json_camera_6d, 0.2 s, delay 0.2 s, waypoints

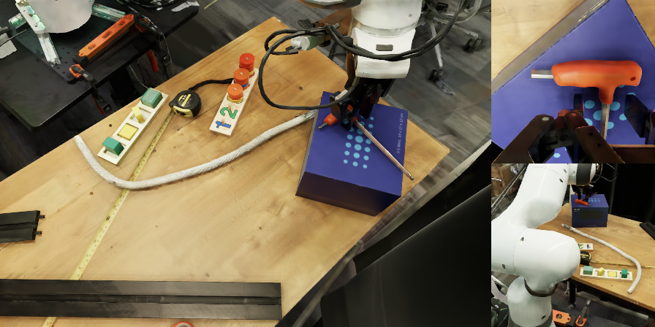R 206 -86 612, 8 55 83, 82 -51 26, 39. Camera 644, 0 -45 -89
{"arm": {"position": [0.206, -0.086, 0.612], "rotation": [-0.564, -0.666, 0.489, 0.822, -0.508, 0.258], "gripper": 0.039}}

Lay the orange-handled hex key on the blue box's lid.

{"arm": {"position": [0.208, -0.087, 0.609], "rotation": [-0.571, -0.663, 0.484, 0.818, -0.512, 0.262], "gripper": 0.039}}
